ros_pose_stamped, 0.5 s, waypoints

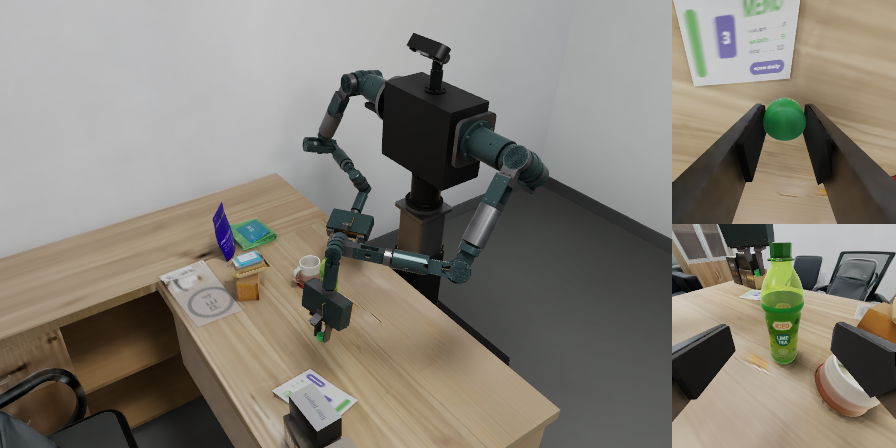R 328 -50 154, 77 54 -34, 57 -82 -1, 79. L 591 240 135, 15 0 -99, 22 -98 3, 29. Camera 1261 1296 1383, -46 -68 -56, -83 56 0
right_pose: {position: {x: 0.3285, y: -0.0498, z: 0.1544}, orientation: {x: -0.781, y: -0.241, z: -0.548, w: 0.175}}
right_gripper: {position: 0.0794}
left_pose: {position: {x: 0.5908, y: 0.2397, z: 0.1346}, orientation: {x: 0.991, y: 0.110, z: 0.074, w: 0.007}}
left_gripper: {position: 0.0287}

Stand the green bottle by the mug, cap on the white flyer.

right_pose: {position: {x: 0.3282, y: -0.0498, z: 0.1517}, orientation: {x: -0.783, y: -0.243, z: -0.546, w: 0.172}}
right_gripper: {position: 0.0797}
left_pose: {position: {x: 0.6517, y: 0.3307, z: 0.0468}, orientation: {x: 0.995, y: -0.034, z: 0.098, w: -0.002}}
left_gripper: {position: 0.0000}
